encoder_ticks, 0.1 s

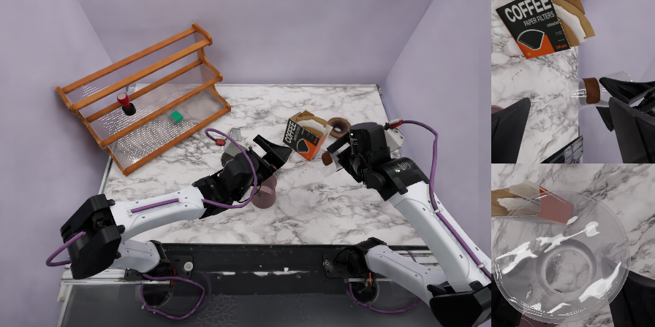R joints 20 57 56 -45 27 60, 277 -251 205, 74 -20 -65, -57 -69 -44, 79. L joints -59 80 48 16 -25 -76, 266 -56 218, 81 -53 -25, -1 -44 90, 89. Camera -112 44 852, 49 -1 -87, -1 -100 0
2280,2694,2686,1540,2354,2728,79,1374,2961,2597,2230,1765,1189,89

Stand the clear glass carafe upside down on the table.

2269,2677,2589,1616,2465,2639,38,1418,2978,2666,2141,1841,1275,90
